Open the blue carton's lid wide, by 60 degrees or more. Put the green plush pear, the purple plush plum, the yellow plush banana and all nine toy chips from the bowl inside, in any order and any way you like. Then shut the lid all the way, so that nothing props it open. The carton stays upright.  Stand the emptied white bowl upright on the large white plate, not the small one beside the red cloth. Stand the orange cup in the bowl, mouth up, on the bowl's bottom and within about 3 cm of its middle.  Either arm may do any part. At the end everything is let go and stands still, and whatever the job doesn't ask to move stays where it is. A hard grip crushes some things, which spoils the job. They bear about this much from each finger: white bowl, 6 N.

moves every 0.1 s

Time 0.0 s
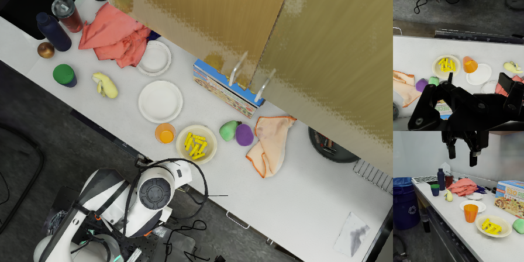C579 R471793281494596528412482544088e395729173

R505504509501501498460
R510507518502503497460
R520515536504505494460
R527521552505508492460
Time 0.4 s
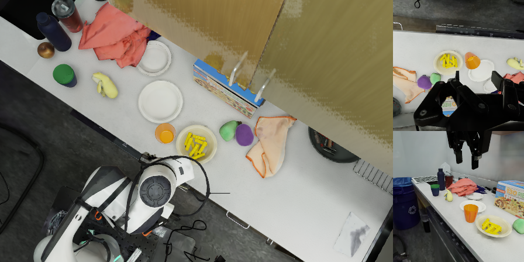C579 R475794286499595531413484546061e396728176

R532527565506510490460
R534530572506511489460
R536532575506511489460
R537532575506511489463
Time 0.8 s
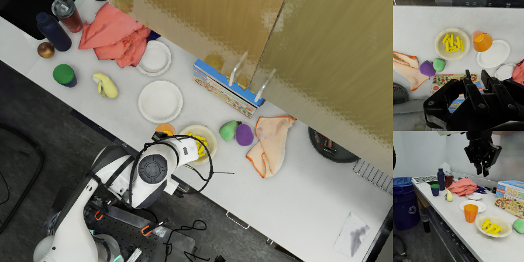C579 R486803305514592536416491554023e403723190

R539530575507511489472
R541528576507511489482
R540525572506511489491
R539523568505510490500
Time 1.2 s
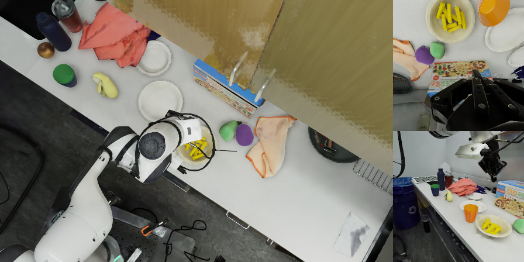C579 R496812325528587541422496562000e411721209

R534518557504508491500
R531514547504507492500
R525509535504506494500
R520505527503505495500
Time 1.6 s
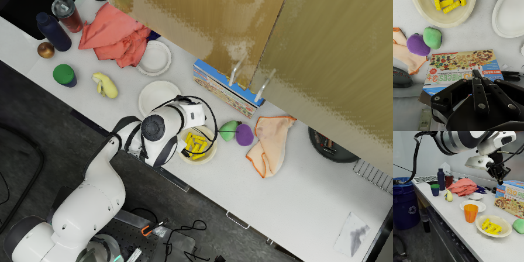C579 R503817338536584541426499567000e417723223

R514501518502503497500
R509498512502502498500
R506497507
R505496505
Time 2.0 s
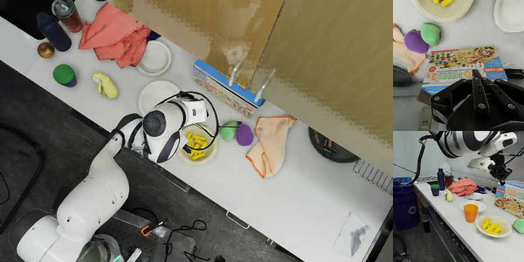C579 R505818340538583541427499568000e419724226

R504497504
R503497504
R503498503
R502499502
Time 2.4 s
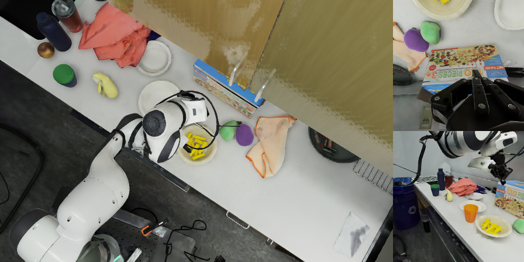C579 R506817341539582542427499568000e419724226

hold
hold
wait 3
R506505508500499500500
R512511515500497500500
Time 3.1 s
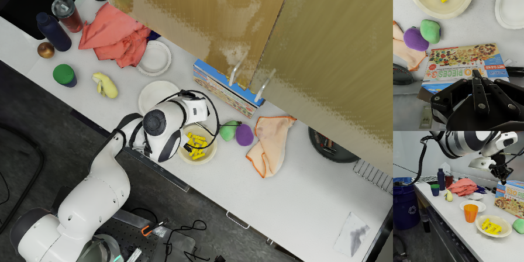C579 R507818342539582542427499568000e420725228

R520518526500496500500
R526524534499494500500
R526524536499494500500
R525521535500494500500
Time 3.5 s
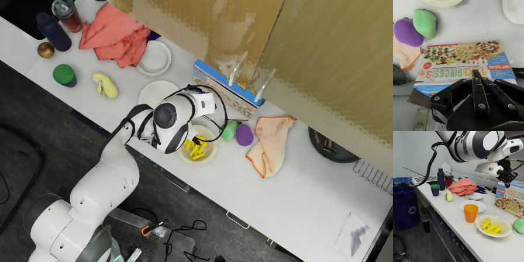C579 R513823349538582543425500566000e425728236

R521514530500495500500
R518508526500496500500
R516503522500497500500
R513501520
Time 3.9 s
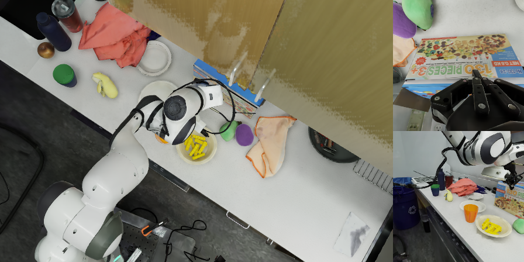C579 R519826356538582544424500565000e430733243

R510501516
R507501513
R504502509499498502500
R502501506499498502500
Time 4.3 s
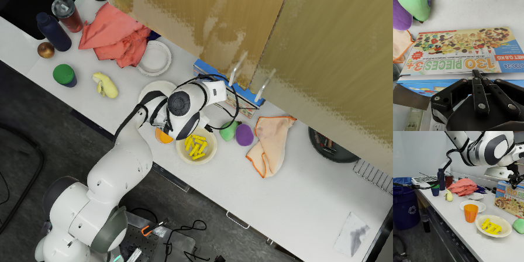C579 R522826360538581545424500565000e432735246

R500501504498497502500
R499501502498497502500
R499499502498497502500
R499497503499498502500
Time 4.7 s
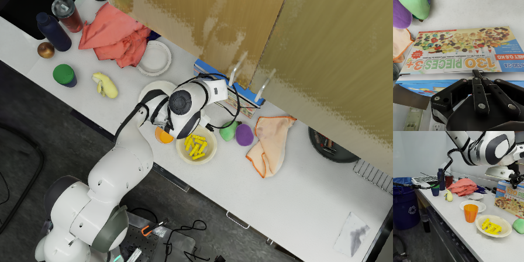C579 R522826360538581545424500564000e432736246

R499493504499498502500
R500490504499498502500
R501484505501498500500
R502480506503498498500
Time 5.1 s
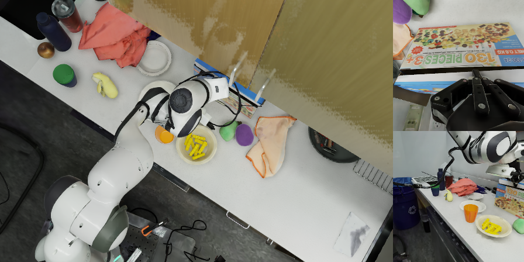C579 R523823362539580546424500565000e432736246

R503473507508498494500
R505465508513498490500
R506461509517498487500
R506461507518498485500
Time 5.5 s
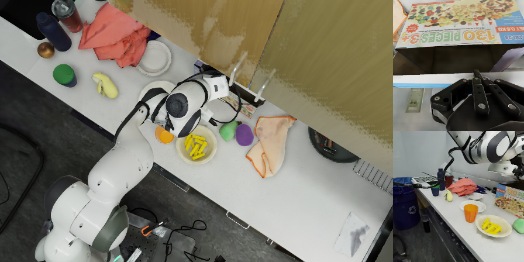C579 R527813367546568557423499564000e432736246

R508461508518499484500
R512461511518499484500
R517463517517499485500
R521465522516500486500
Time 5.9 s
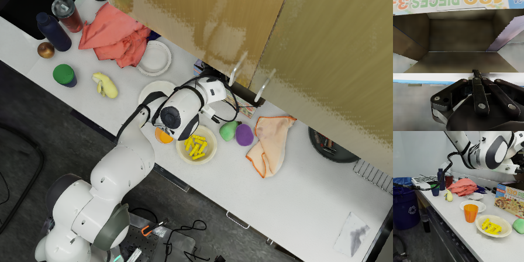C579 R530801372555547569422498563000e433737248

R527468529513500487500
R531469535512500488500
R533473537510501490500
R534477538509501491500
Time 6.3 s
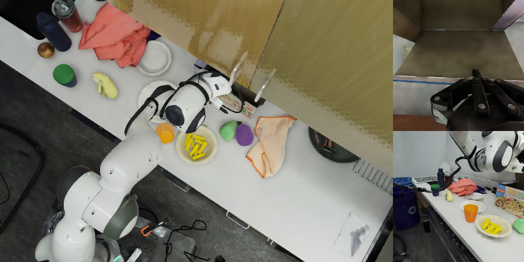C579 R537792380559533574422499562000e438743254

R529483532506501494500
R524488526505501495500
R516492517503501497500
R510494510
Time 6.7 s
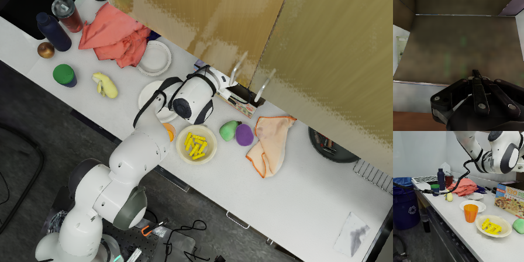C579 R543789387560527575422500562000e442750259

R506495506
R503496503
R502497502
R502498501
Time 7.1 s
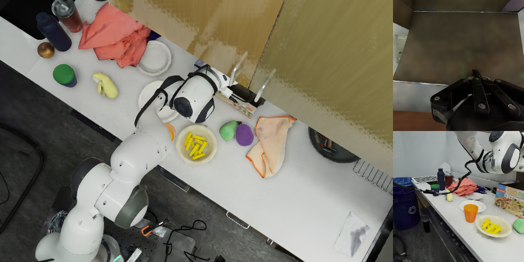C579 R544788387560526575422499563000e442751259

R501499501
hold
hold
hold
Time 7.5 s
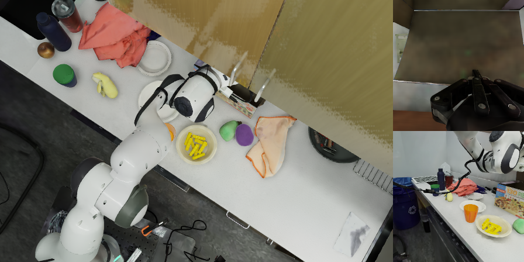C579 R544788388561526575422499563000e442752260

hold
hold
hold
hold
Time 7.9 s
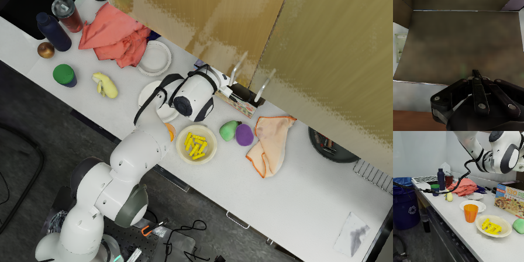C579 R544788388561526575422500563000e442752260

hold
hold
hold
R494502490497500502500
R487504482494500504500
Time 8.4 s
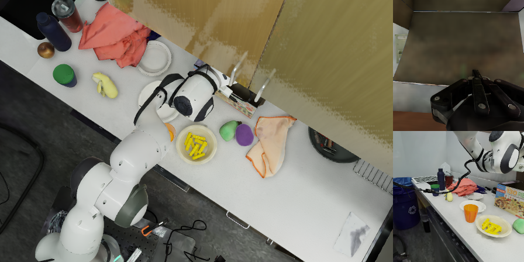C579 R544789388560527575422500563000e441751259

R472509463488500509500
R457512445483500513500
R445517430479500517500
R437522420477500518500
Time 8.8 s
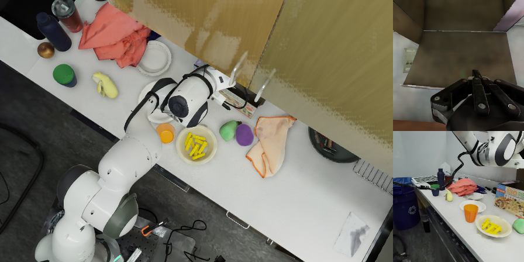C579 R537793379557544569422500563000e435741252

R432535414476500519500
R430547411476500520500
R434558412475499520500
R440563414475498519500
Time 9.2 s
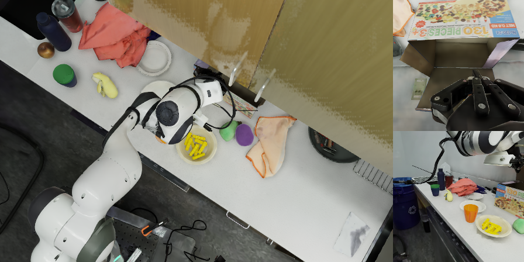C579 R520806358544571555422500563000e425729238

R451559417474497519540
R460554421474495518540
R470547426474494518540
R478542430474493518540
